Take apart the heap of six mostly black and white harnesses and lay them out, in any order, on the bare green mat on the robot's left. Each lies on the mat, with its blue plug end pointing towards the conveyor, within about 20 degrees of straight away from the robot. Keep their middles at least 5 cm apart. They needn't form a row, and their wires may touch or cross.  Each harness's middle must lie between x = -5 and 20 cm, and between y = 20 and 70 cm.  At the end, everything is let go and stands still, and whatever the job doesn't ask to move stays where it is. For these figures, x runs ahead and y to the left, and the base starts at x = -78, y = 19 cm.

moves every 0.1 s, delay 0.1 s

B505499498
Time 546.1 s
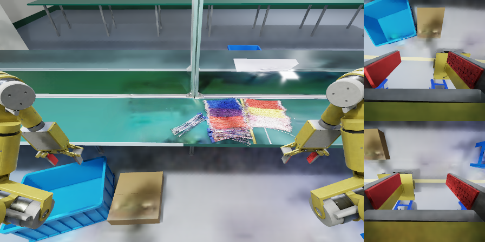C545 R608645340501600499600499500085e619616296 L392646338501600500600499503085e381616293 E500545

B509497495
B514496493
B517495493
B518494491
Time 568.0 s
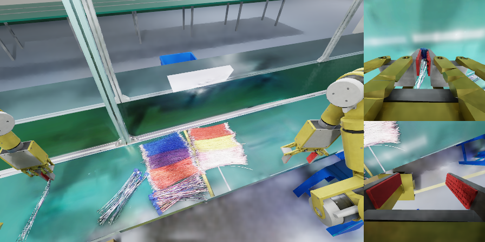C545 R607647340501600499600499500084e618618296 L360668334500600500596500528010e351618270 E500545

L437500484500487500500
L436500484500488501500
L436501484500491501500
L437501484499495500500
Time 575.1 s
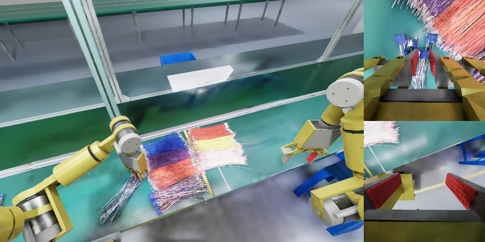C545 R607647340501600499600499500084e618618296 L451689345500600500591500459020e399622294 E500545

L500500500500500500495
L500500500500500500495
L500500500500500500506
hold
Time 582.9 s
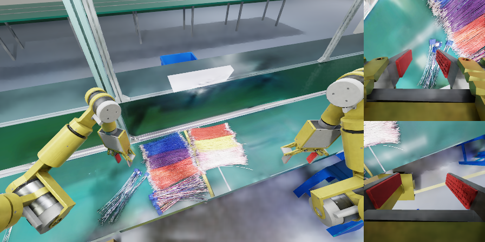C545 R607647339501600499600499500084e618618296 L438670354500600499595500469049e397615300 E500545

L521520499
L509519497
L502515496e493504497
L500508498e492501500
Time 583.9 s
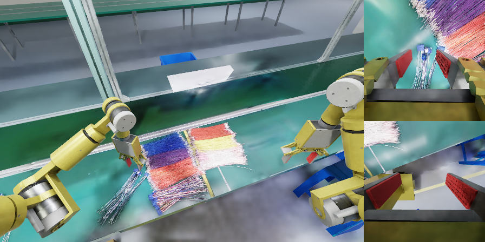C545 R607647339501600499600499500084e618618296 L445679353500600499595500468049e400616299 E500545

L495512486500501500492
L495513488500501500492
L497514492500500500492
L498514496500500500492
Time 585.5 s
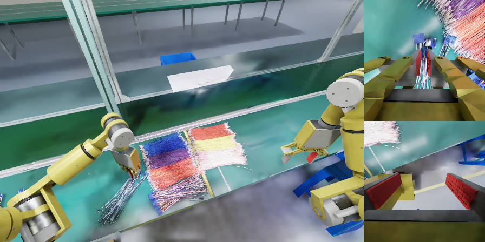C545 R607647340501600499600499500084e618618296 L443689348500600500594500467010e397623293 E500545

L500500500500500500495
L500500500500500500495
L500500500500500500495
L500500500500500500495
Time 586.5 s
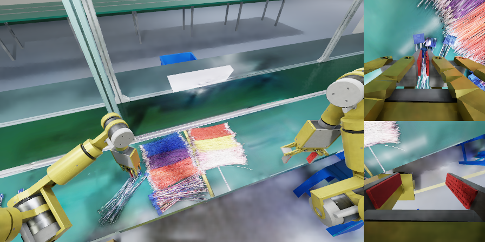C545 R607647340501600499600499500084e618618296 L443689347500600500594500467007e397622293 E500545

L500479502
L500472503
L495466501
L489463500
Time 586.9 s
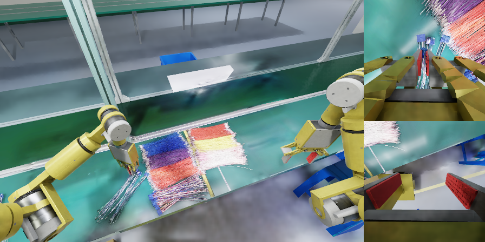C545 R607647340501600499600499500084e618618296 L443679347500600499594500467007e397620295 E500545

L479472498
L470482495
L473492494
L481497495
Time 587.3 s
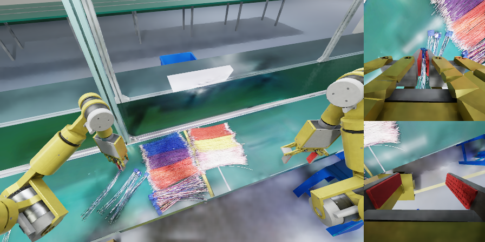C545 R607647340501600499600499500084e618618296 L433669346500600500594500467007e392618297 E500545

L490500497
L497500500
hold
hold
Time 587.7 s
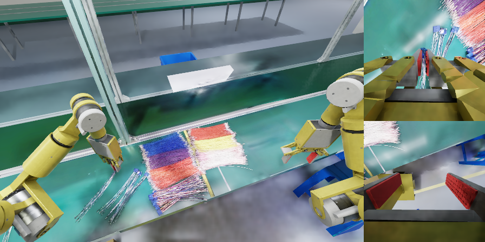C545 R607647340501600499600499500084e618618296 L430668345500600500594500467007e389619295 E500545

L489501498500497500500
L479501497500495500500
L461500495500491500500
L447500493500486500500
L438501491500482500500
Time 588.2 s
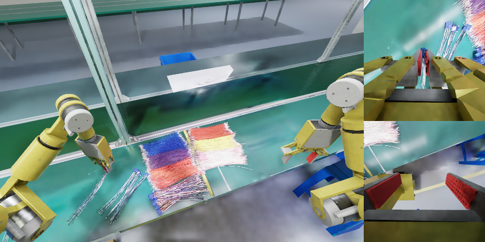C545 R607647340501600499600499500084e618618296 L418668343500600500597500477007e382621291 E500545

L434501490500481500500
L432500491500479501500
L432500491500478501500
L433500490500479500500
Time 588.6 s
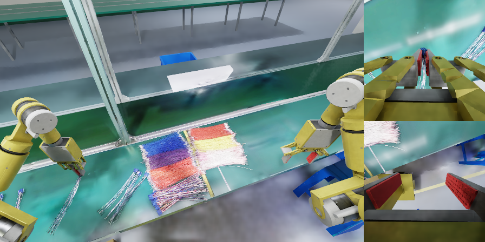C545 R607647340501600499600499500084e618618296 L390668339500600500600500506007e369623282 E500545

L432500490500479500500e479501480
L432501490500482500500e480499482
L433501490500484500500
L436508492500488500500
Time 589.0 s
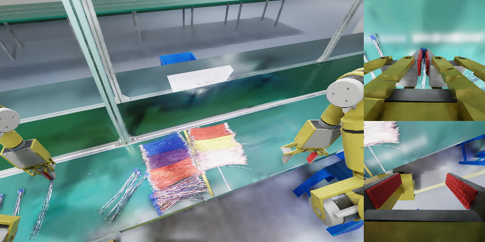C545 R607647340501600499600499500084e618618296 L361668335500600500594500534007e359622273 E500545

L441516495500493500500
L456526497499496500500
L469534500
L482533501
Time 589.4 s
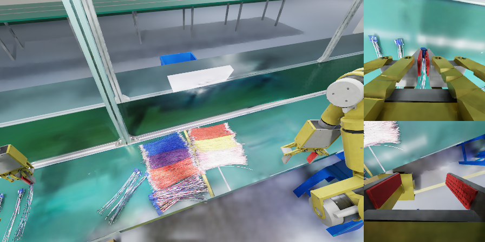C545 R607647340501600499600499500084e618618296 L340676334500600500591500542007e351620267 E500545

L490529502
L496522502
L499516501
L500508501500500500518
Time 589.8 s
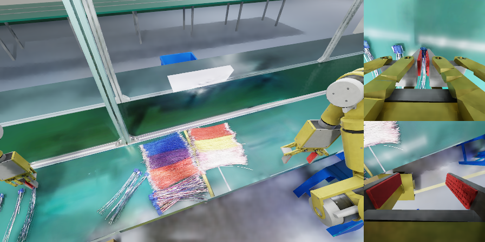C545 R607647340501600499600499500084e618618296 L336687335500600500590500543007e351621265 E500545

L500502500500500500518
L500500500500501500515
hold
hold
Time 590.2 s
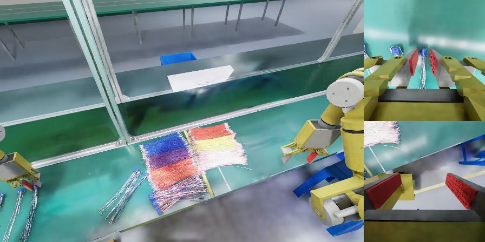C545 R607647340501600499600499500084e618618296 L336688335500600500590500543024e351621264 E500545

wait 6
L501490500
L502480500
L511467504
L520457506
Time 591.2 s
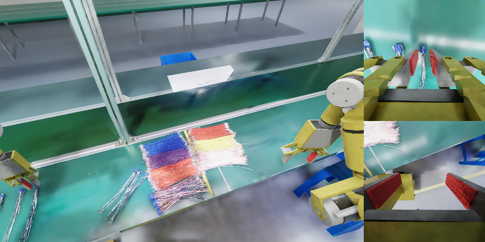C545 R607647340501600499600499500084e618618296 L337683334500600499591500542024e352621266 E500545

L538464512501503500526
L554475516501505500526
L562488516500510500519
L563496517500513500500
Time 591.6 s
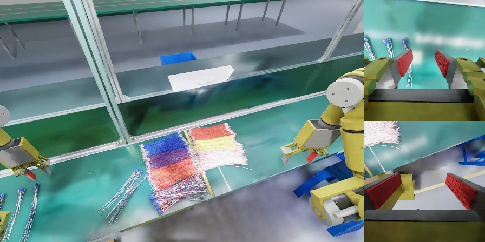C545 R607647340501600499600499500084e618618296 L355670339500600499593500537048e357620275 E500545

L564499516500515500500
L564498516500517500500
L563498516500518500500
L564498516501518499500
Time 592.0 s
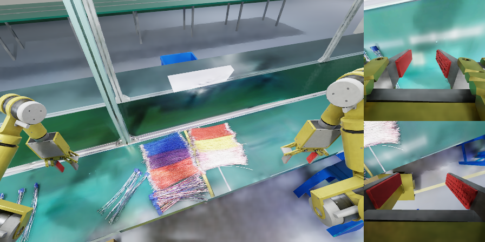C545 R607647340501600499600499500084e618618296 L381669346500600499599500515050e368620284 E500545

L564498516501517499500
L564499516500517500500
L564498516500515500500
L563498515500513500500
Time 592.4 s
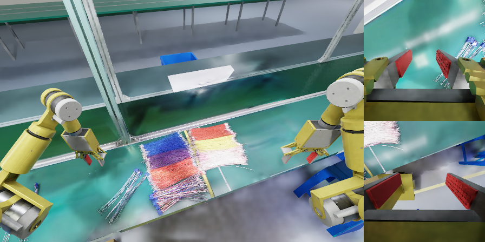C545 R607647340501600499600499500084e618618296 L408669353500600499599500490050e381617294 E500545

L560499514500509500500
L559500514500506500500
L552504511
L544508508
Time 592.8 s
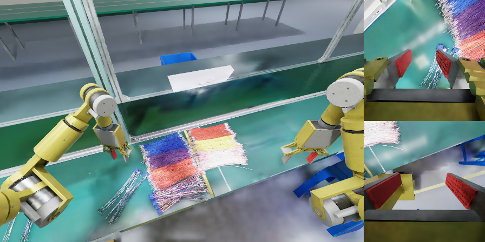C545 R607647339501600499600499500084e618618296 L433670359500600499598500478050e395613302 E500545

L531514504
L520519499
L509518498
L503516496
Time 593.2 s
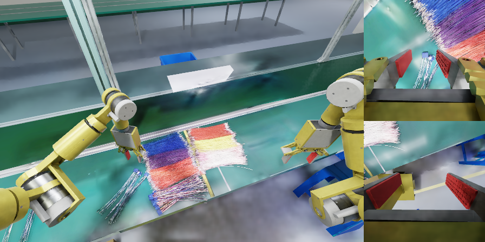C545 R607647339501600499600499500084e618618296 L444675361500600500597500478050e403611303 E500545

L500508498e493501500
L500502499e494498502
hold
hold
